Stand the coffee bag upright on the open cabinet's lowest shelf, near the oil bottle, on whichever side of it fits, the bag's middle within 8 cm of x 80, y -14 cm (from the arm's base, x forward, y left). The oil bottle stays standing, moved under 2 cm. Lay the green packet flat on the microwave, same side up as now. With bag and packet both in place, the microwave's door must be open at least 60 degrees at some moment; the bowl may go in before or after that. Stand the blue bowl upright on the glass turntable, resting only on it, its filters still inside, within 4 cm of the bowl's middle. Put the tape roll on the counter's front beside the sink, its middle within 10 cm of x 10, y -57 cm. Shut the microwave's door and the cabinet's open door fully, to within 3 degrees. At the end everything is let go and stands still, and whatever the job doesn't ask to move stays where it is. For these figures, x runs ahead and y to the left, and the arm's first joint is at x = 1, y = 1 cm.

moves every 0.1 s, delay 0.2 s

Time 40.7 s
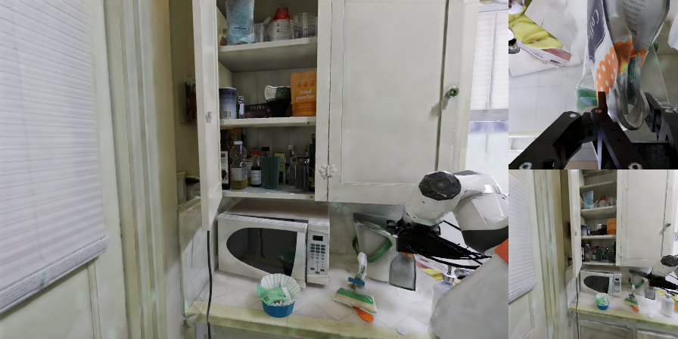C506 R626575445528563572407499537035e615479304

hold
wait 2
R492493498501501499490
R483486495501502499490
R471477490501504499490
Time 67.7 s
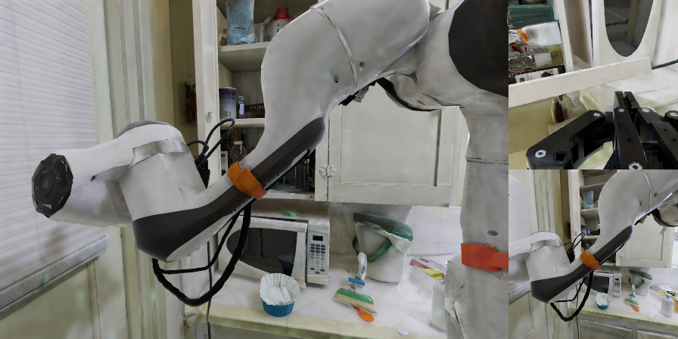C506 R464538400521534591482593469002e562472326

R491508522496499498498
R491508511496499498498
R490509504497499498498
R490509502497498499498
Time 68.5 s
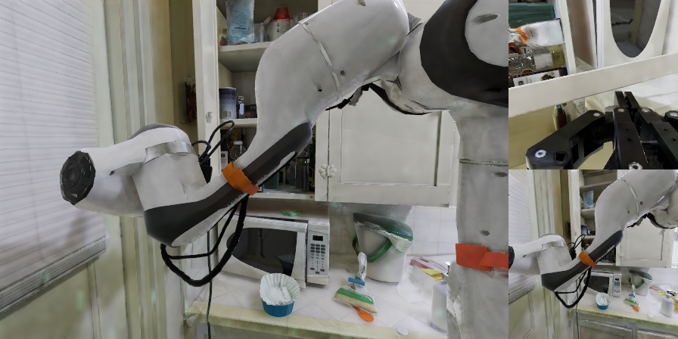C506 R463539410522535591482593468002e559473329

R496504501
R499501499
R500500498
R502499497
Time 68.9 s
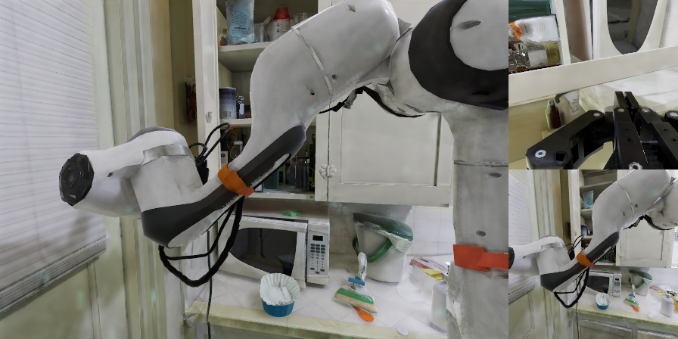C506 R462540411522536590483593467002e558473330

R502499498
R503500498
R503500499
R504500499
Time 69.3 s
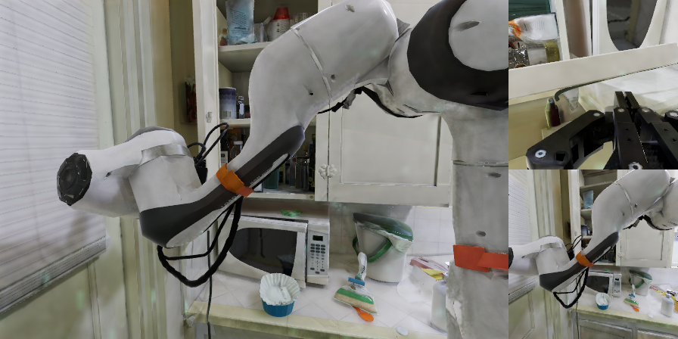C506 R461540411522537590483593466002e558473330

R503499499
R503499499
R502499499
R502498499
R502499499
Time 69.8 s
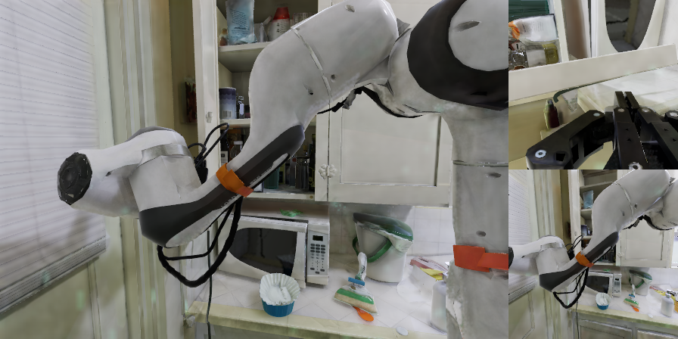C506 R461540411522537590483592466002e558473330

R502499499
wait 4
R512501501
R523501502
R538500504
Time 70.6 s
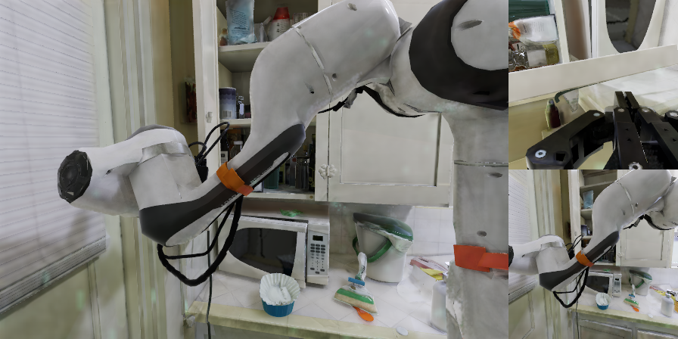C506 R462540411522537590483592466002e559473330

R548500505
R554500507
R559500509
R564500513
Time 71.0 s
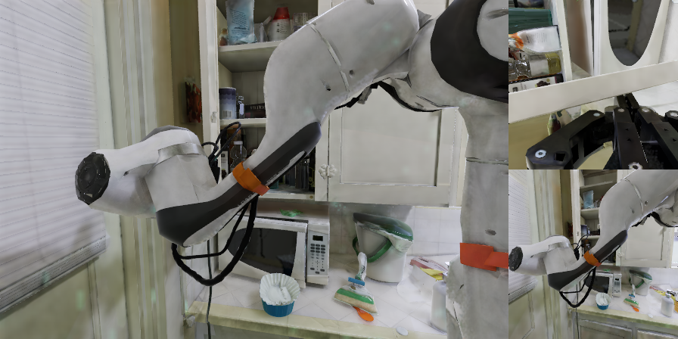C506 R472540412524537590484593466002e566471326

R568501516499498502498
R571501521499498502498
R573500525499497501498
R572499530500496501498
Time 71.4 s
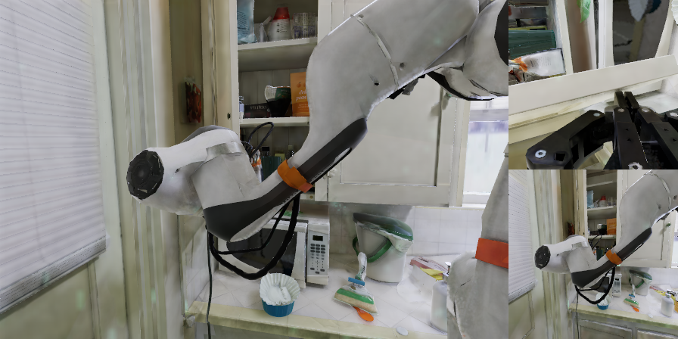C506 R487540416524538589483592466002e577470321

R569498533501496500498
R566498537502496500498
R562498539502496500498
R558498543502496500498
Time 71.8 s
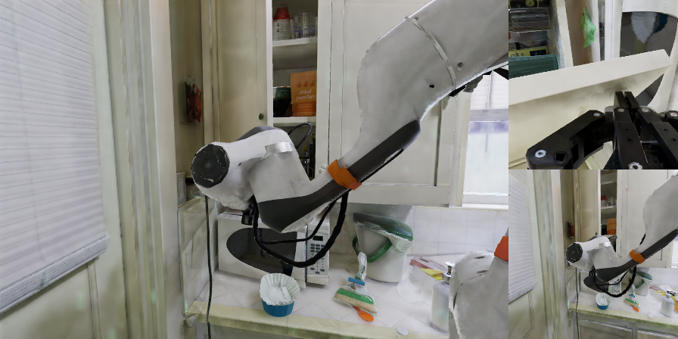C506 R510540426523540589482591464002e592471314

R556498546501496499498
R552498550501497499498
R548498553501497499498
R542499555501497499498
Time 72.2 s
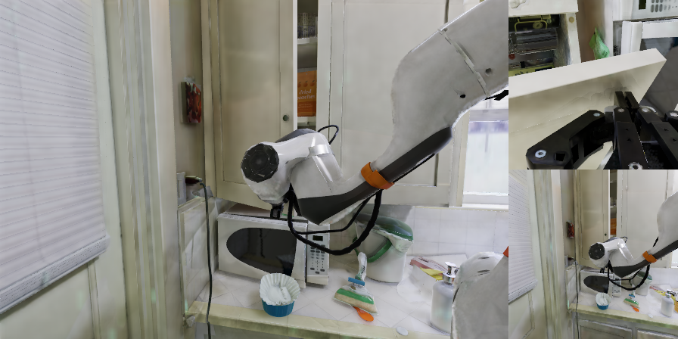C506 R526540438522540589481591463002e599472311

R537498557501497499498
R530497560501497499498
R525497563501498498498
R519498563501498498498
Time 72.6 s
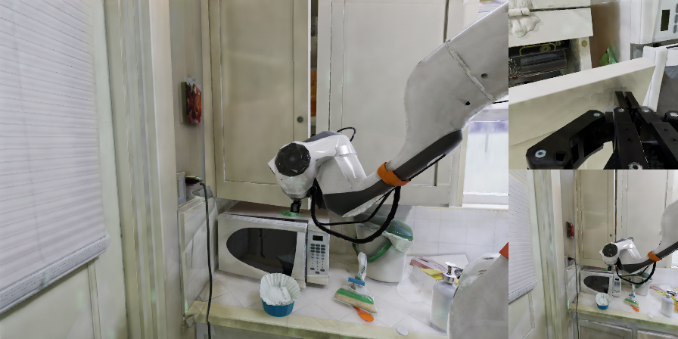C506 R540541452521541589481591463002e600472312

R514499561501498497498
R510500557501497497498
R508500554501497498498
R505500547501497498498
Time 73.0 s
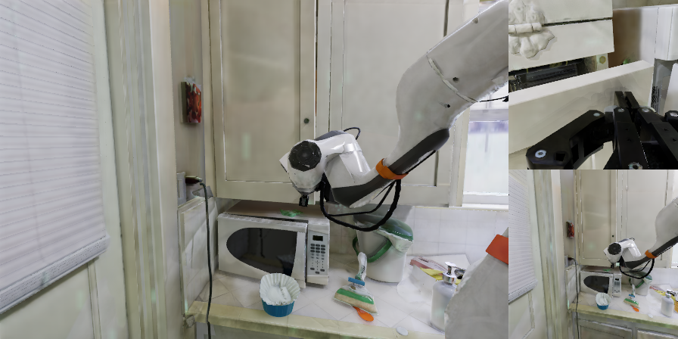C506 R548540466521541589481591462002e596471318

R503500541
R500500535
R499500532
R499500530
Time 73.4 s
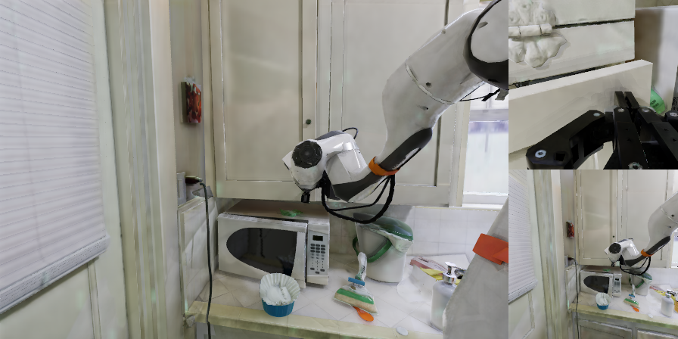C506 R551540476520542589482591462002e591470326

R500501530
R499501524
R498501519
R497501514
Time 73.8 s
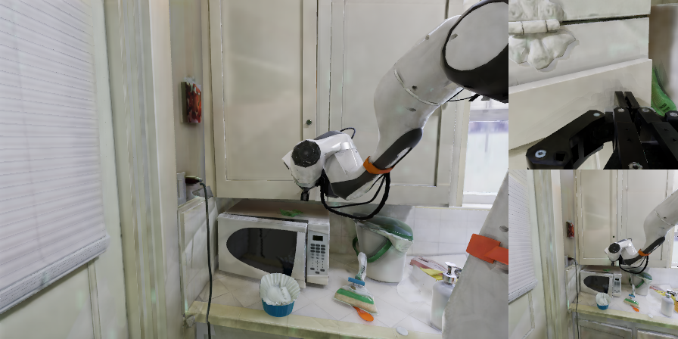C506 R552540482521541589482591462002e588470330

R497501512
R498501510
R498501509
R499501507
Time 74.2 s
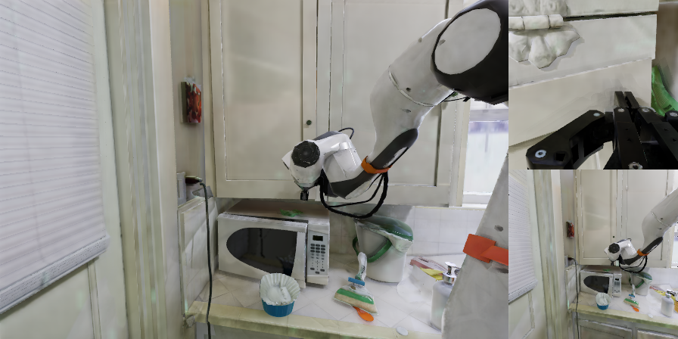C506 R552540484520541589483591462002e586470332

R498500504
R500499504
R500499503
R500499503
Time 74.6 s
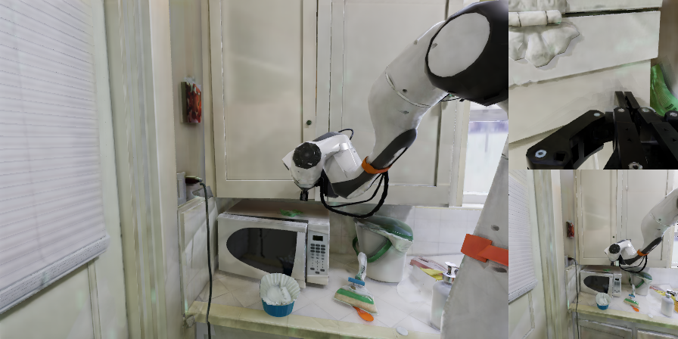C506 R551540485519541589483591462002e585470333

R498499493
R496499482
R493501467
R492504453499501500498
R491513440496500500514
R491521431494500500500
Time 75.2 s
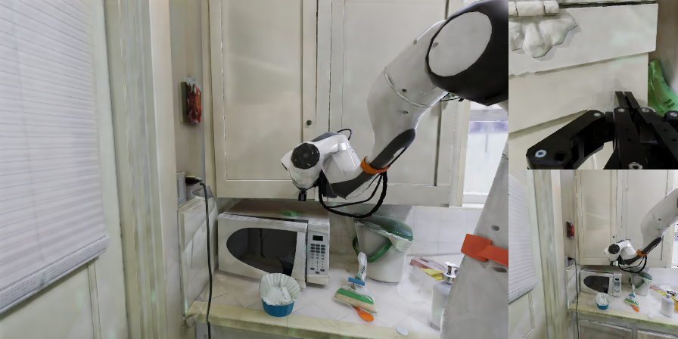C506 R549541483518540590484591462002e586470332

R490533426491499500509
R489541423489498499500
R487547421487497498504
R486549421487497497507
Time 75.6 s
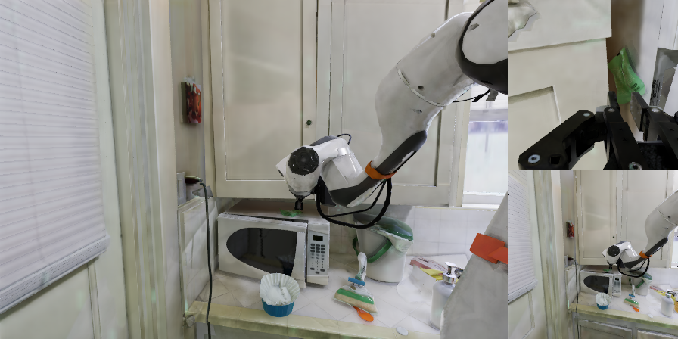C506 R542549468514546588484589456013e590470325

R485549422487497497513
R485549423487497497508
R486549424487497497513
R487549424487496497507
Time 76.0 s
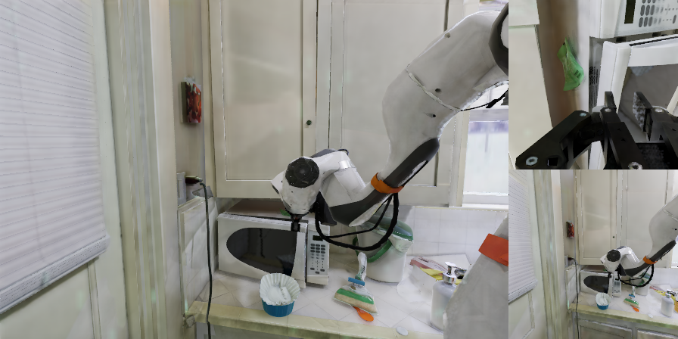C506 R536562452511555583486583447025e592470320

R488550426487496496512
R488551428487496496507
R488557439489497496510
R487562449490497497505
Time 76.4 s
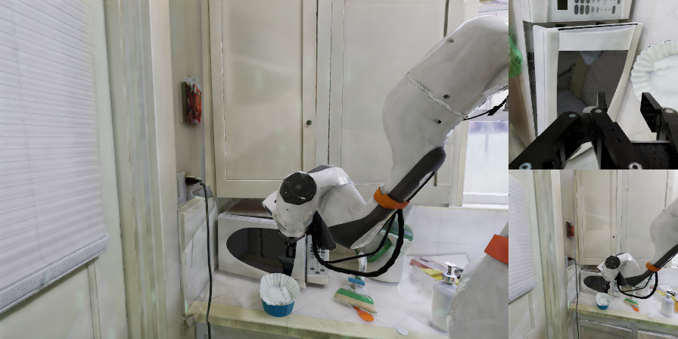C506 R528578433507566575489575435042e592470320

R488567467492499497505
R487570481494499498500
R489565495496499498500
R488557504
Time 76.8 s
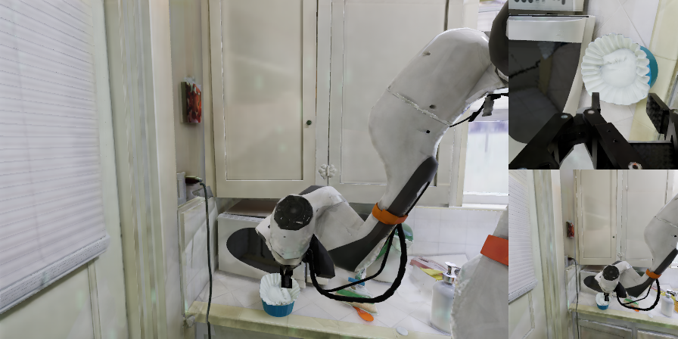C506 R524593423506571570492570429047e587470324

R488545508
R488536507
R490522503
R493511499
